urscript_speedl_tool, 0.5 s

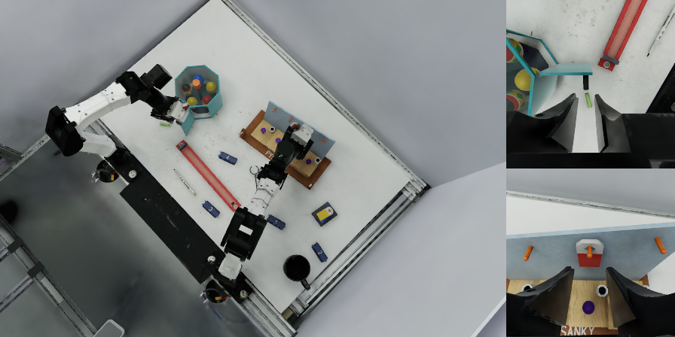R 175 1357 421, 57 35 74, 79 0 -61, 44. L -288 1338 487, 49 83 -26, -43 -3 -90, 25. Camera 1487, 0 98 22, 100 0 0

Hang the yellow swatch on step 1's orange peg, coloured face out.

speedl(in_tool([-0.028, 0.076, -0.074, -0.07, -0.43, 0.10]), a=5) # right
rq_move(130) # right
speedl(in_tool([0.000, 0.000, 0.000, 0.00, 0.00, 0.00]), a=5) # left
rq_move(181) # left
